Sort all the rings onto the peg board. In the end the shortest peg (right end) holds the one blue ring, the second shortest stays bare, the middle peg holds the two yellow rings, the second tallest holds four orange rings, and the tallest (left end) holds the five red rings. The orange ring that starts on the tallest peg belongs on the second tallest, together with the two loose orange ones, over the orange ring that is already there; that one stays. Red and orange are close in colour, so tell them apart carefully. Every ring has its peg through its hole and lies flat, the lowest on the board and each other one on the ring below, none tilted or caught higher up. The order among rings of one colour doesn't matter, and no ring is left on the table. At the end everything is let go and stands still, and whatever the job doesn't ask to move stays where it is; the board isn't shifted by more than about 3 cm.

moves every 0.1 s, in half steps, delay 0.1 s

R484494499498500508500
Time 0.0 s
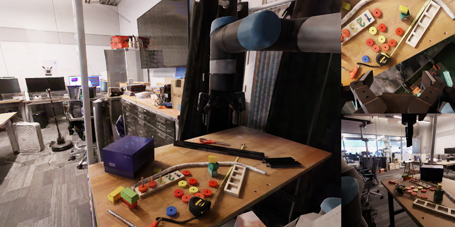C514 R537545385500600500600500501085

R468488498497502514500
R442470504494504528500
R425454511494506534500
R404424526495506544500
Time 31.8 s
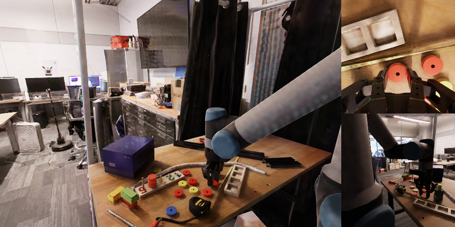C514 R539612406500600499427500432033

R460378497502476500490
R416386493502456500490
R387416487502446502490
R357460483500432502490
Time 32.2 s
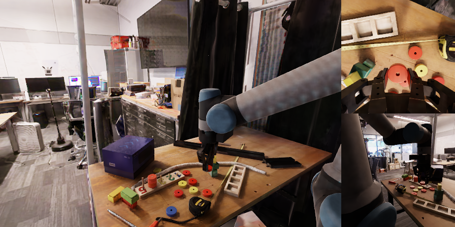C514 R527594405501600500444500417033

R351482483500428502490
R349496482500422500490
R347496482500422500490
R347498482500422500490
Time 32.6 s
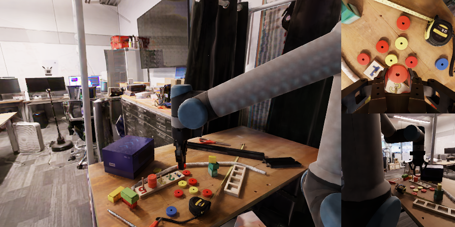C514 R500591401500600500488500401033

R347500482500422500490
R365502483500426500490
R379502484500430500490
R416510491500438500490
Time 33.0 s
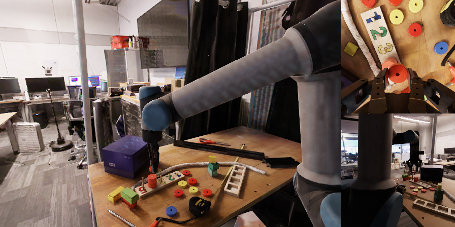C514 R475592398500600500535499406033

R444516494500444500490
R478520499500468500490
R488518499500486500490
R496516502
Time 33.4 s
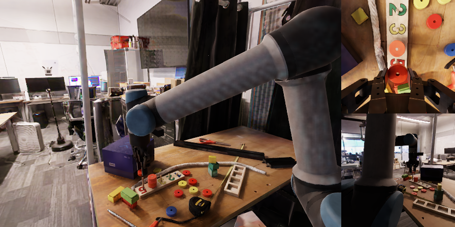C514 R468595397501600500556499417033

R498516500
R498510500
R500506500
hold
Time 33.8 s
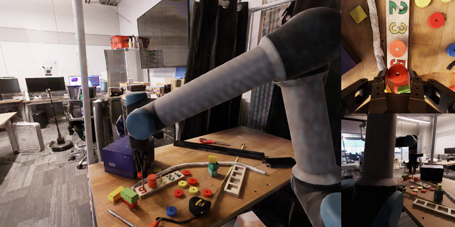C514 R468597397501600500556499417033

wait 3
R500506502
R502510502
R502514502
R502512502
R500510502
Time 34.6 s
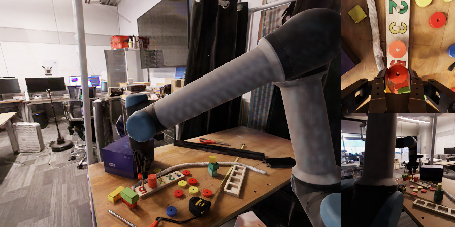C514 R468599398500600500557499418033

R502508502
R502508500
R502508500
R502506500
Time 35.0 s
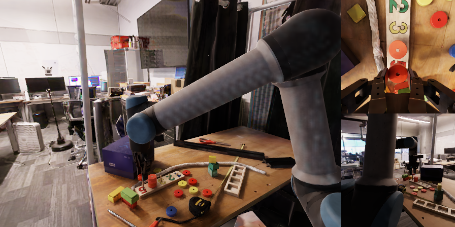C514 R468600398500600500557499418033

R502504502
hold
hold
R500522500
R500544500
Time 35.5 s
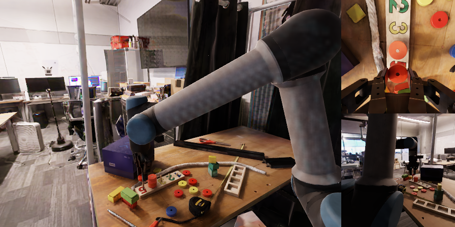C514 R468601398500600500557499418033

R500562500
R500562500
R500544500
R502526500
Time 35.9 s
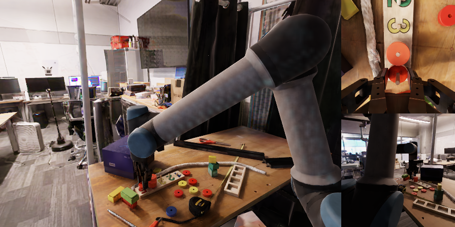C514 R468611398501600500557499418033

R502508500500500500514
R502504500500500500514
R500502500500500500514
R500500500500500500509
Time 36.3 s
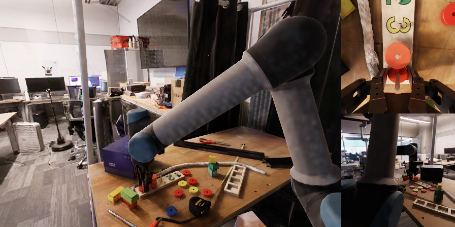C514 R468612398500600500557499418043

hold
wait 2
R502476502
R504452502
R519428513
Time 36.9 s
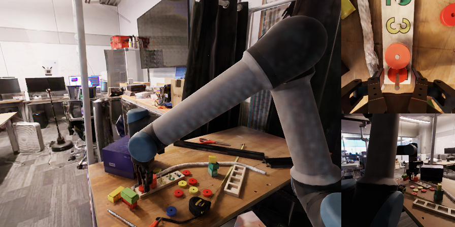C514 R468609398501600499557499418047

R535420524
R571444551
R596470566502502502500
R615492579
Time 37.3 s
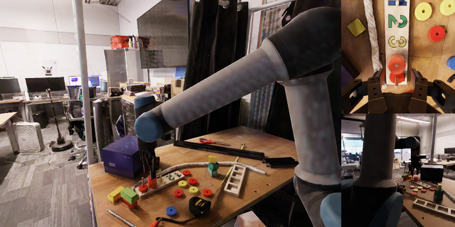C514 R480600405501600499556499417047

R617492580
R619496580
R619500578
R602518567500502502500
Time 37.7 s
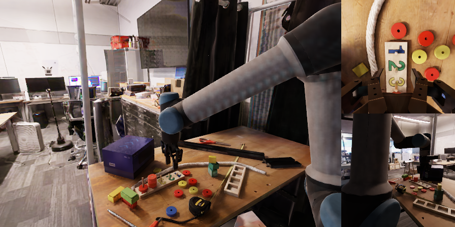C514 R502600419501600500556499417047

R585532555
R548540533
R523540515
R502526502
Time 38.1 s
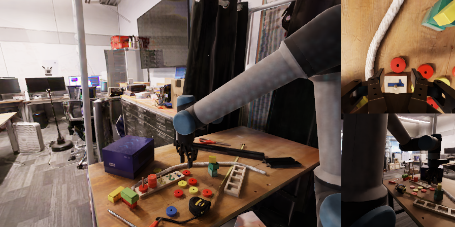C514 R512607427500600500555500417047

R502512500
hold
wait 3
R498512500
R500526500
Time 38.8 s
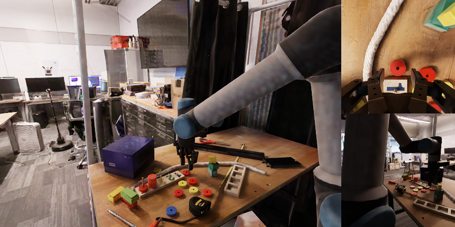C514 R513609427500600500555500417047

R500538500
R502538498
R500530498
R500520498
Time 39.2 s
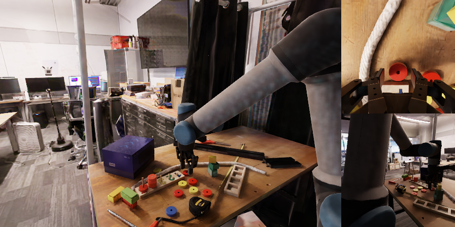C514 R513615427500600500555500417047

R500508500500500500460
R500502500500500500460
R500498500500500500460
R500498498500500500467
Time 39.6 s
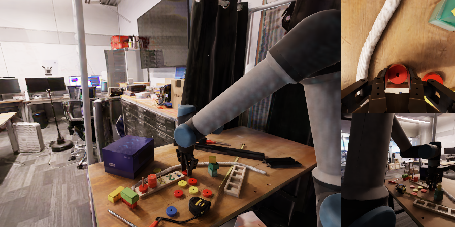C514 R513616427500600500555500417033

R500498498500500500467
R500498500500500500467
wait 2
R498476498
R496452498
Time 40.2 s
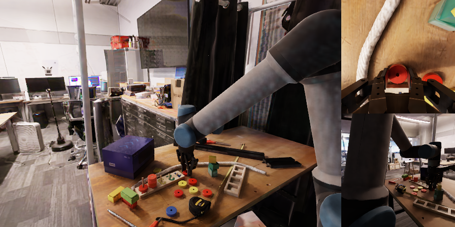C514 R513615427500600500555500417033

R483408491
R471382484
R436388462
R413412446
